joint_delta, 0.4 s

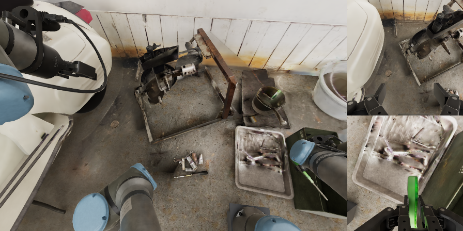R joints -113 -90 -141 -42 92 -44, 256 -527 203, -1 5 -100, 35 -94 -5, 19. L joints -46 -53 -110 -85 72 41, 372 340 617, 49 2 -87, 0 -100 -2, 88. Camera 73 0 939, 49 10 -87, 11 -99 -5

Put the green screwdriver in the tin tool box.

R481505500495498498481
